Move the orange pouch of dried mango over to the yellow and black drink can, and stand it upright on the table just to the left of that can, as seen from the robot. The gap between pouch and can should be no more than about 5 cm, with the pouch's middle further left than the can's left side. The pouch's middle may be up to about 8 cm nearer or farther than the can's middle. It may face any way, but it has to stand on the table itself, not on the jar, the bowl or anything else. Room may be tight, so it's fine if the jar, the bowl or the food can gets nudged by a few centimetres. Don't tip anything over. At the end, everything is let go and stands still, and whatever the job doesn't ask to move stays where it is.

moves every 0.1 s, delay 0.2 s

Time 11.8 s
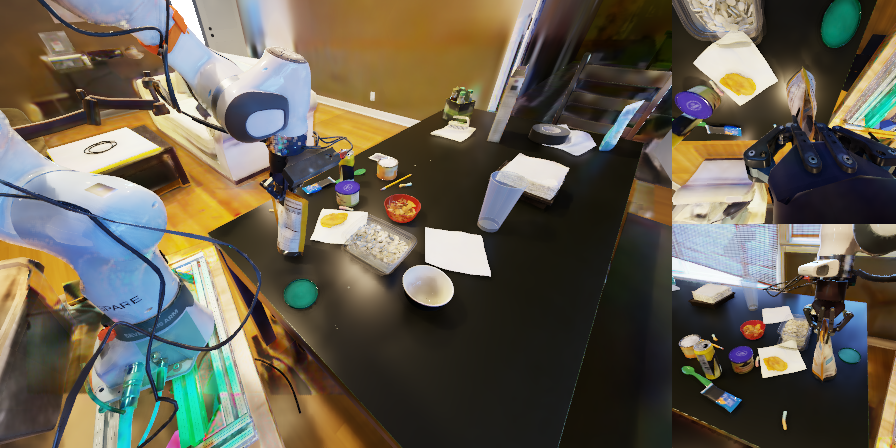C541 R462600392481597517428499430022e415470304

R513462592501521500490
R513478597499521501490
R514489601499521501490
R517495604499521500490
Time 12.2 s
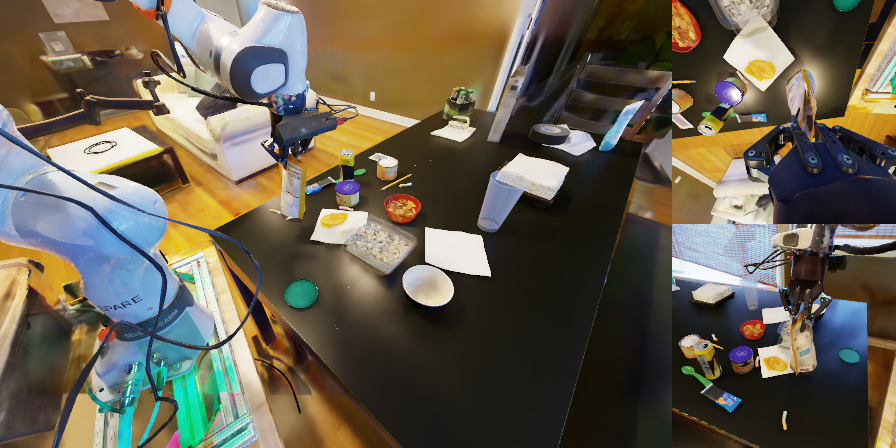C541 R464586413486596523416501446022e415469310

R520498607499522499490
R523498608500522498490
R525497609501522498490
R529496609501522499490
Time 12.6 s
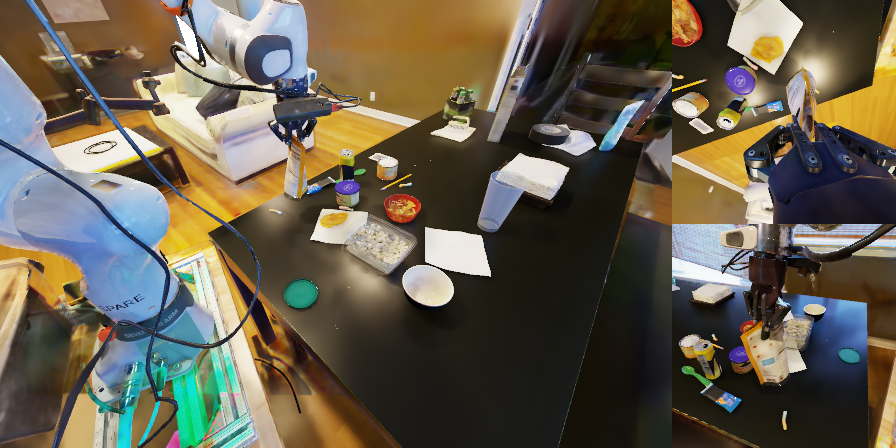C541 R466585438490597523406499467022e418470330

R533495608502521499490
R534495599501517499490
R532496589500513500490
R527496573500507500490
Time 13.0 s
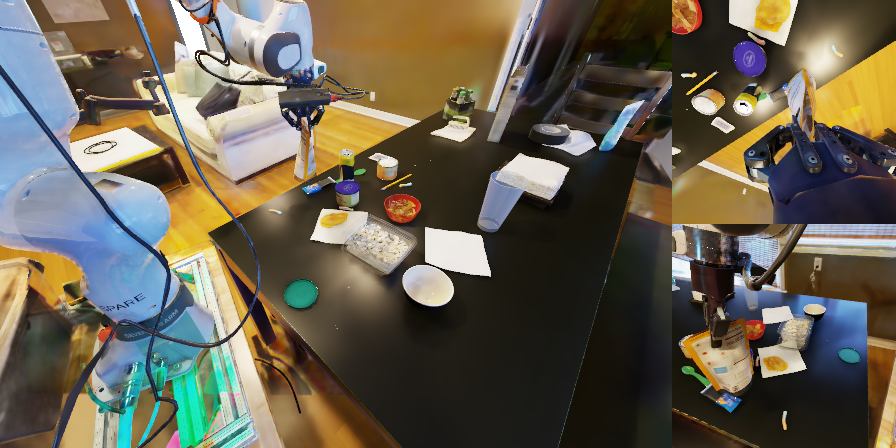C541 R473585464497597525401500489022e420477351

R524494560501503500490
R517493542
R511492528
R505491519
